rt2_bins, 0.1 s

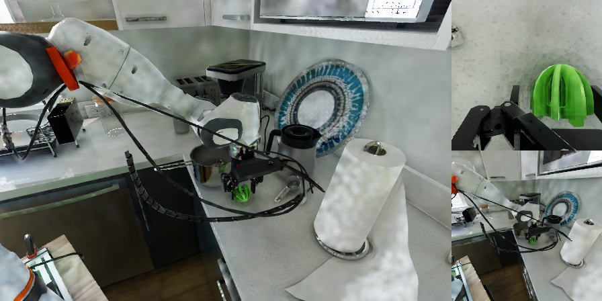R 601 -202 18, 0 0 -100, -88 47 0, 74. Camera 145 -545 549, 63 57 -53, 66 -75 -2

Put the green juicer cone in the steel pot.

0 128 128 128 128 128 128 159
